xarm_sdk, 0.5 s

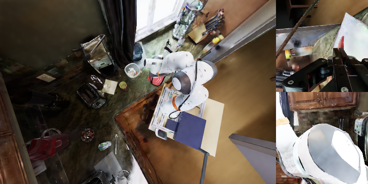R 126 -428 113, -80 -47 -39, 35 16 -92, 6. Camera 286 182 988, 8 -21 -97, -92 -38 0
arm.set_servo_cartesian([126.1, -427.7, 112.6, -112.7, 2.0, 119.5])
arm.set_gripper_position(58)

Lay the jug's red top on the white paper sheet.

arm.set_servo_cartesian([91.5, -408.0, 101.7, -110.0, 0.1, 107.5])
arm.set_gripper_position(3)
